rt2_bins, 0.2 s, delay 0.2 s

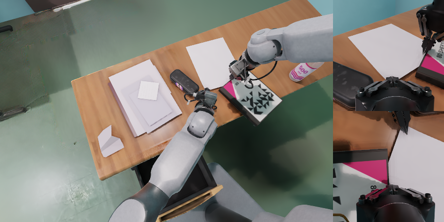R 465 -447 276, 13 -13 -98, 99 -8 14, 0. L 507 -333 267, 39 -72 -58, -88 -48 0, 0. Camera 358 78 1024, 24 -24 -94, -68 -73 1

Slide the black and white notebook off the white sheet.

0 127 129 134 128 127 128 255 126 133 133 128 128 128 253
